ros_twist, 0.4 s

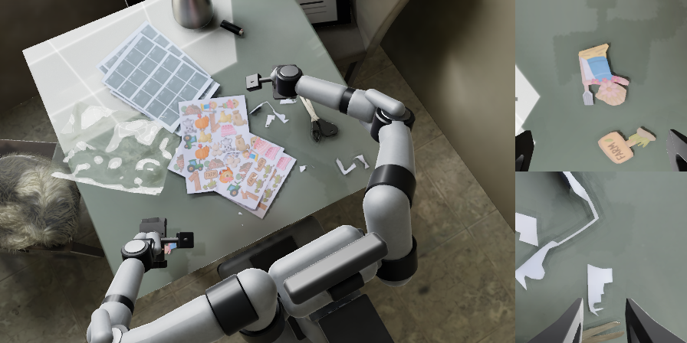R 507 -207 54, 1 -1 -100, 91 -41 1, 27. L 264 318 56, 1 0 -100, -91 41 -1, 86. Camera 33 128 1391, 21 -11 -97, -46 -89 0

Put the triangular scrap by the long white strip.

right_twist: {linear: {x: -0.004, y: 0.004, z: 0.002}, angular: {x: -0.01, y: -0.01, z: 0.02}}
right_gripper: {position: 0.027}
left_twist: {linear: {x: 0.000, y: 0.000, z: 0.000}, angular: {x: 0.00, y: 0.00, z: 0.00}}
left_gripper: {position: 0.088}
